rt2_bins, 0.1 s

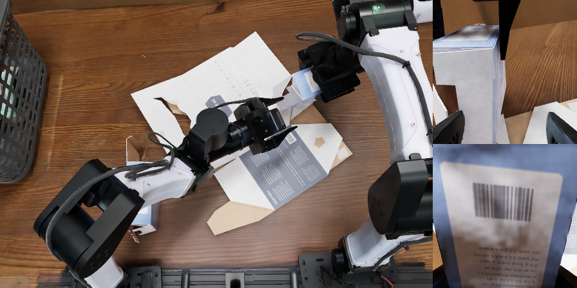R 361 -204 198, 16 25 -96, -91 -33 -24, 61. L 309 -144 167, 39 -91 -16, -90 -33 -29, 60. Camera 9 -30 870, 33 4 -94, -7 -99 -7

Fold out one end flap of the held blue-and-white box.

0 128 128 128 128 128 128 205 130 130 132 127 127 127 105
